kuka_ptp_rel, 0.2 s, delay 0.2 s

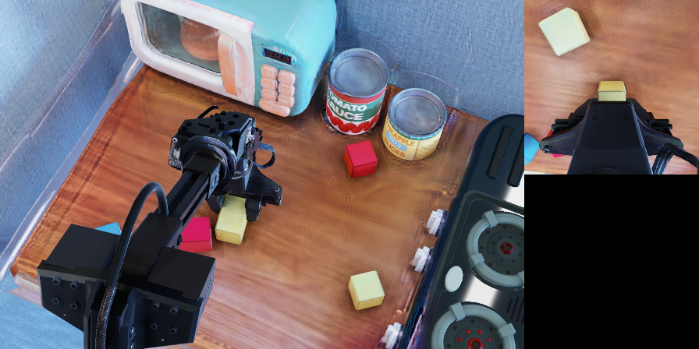R joints 12 28 10 1 50 -2, 353 73 25, 1 0 -100, 23 -97 1, 28. Camera 15 -130 862, 41 21 -89, 45 -89 0

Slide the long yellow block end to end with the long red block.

PTP_REL {A1 0.11, A2 -1.29, A3 -0.11, A4 0.02, A5 1.54, A6 0.10}
GRIP(0.0)
